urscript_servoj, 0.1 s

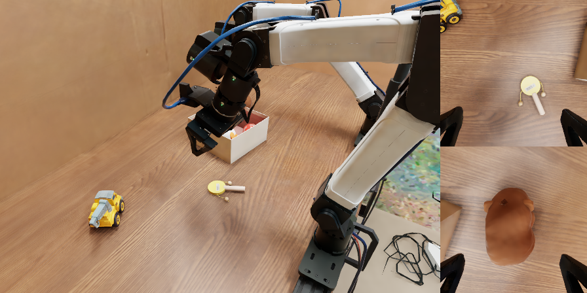R joints 8 138 135 -83 4 -8, 481 -197 125, 8 -7 -99, 28 -96 8, 89. L joints 2 74 64 -56 0 0, 298 258 190, 41 1 -91, 2 -100 0, 90. Camera -2 675 541, 44 -68 -58, -84 -54 0
servoj([0.1339, 2.3999, 2.3518, -1.4555, 0.0721, -0.1477]) # right
rq_move(10) # right
servoj([0.0316, 1.2915, 1.1104, -0.9690, 0.0025, 0.0081]) # left
rq_move(6) # left

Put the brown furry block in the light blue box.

servoj([0.1406, 2.3962, 2.3673, -1.4610, 0.0956, -0.1703]) # right
rq_move(8) # right
rq_move(4) # left
